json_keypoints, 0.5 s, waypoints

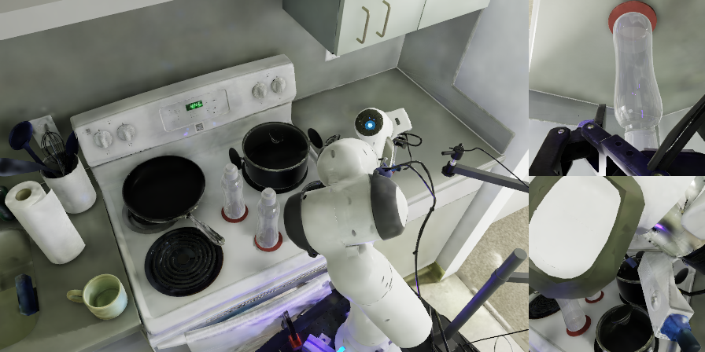R 362 -421 187, 22 -65 -72, 95 33 0, 88. Camera -173 477 1147, 51 -39 -76, -61 -79 0
{"arm": {"points": [334.7, -342.3, 273.9, 310.5, -438.3, 187.2, 412.7, -403.0, 187.0]}}

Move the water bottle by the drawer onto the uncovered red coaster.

{"arm": {"points": [329.6, -335.5, 289.8, 304.6, -433.1, 205.1, 407.5, -399.3, 205.0]}}
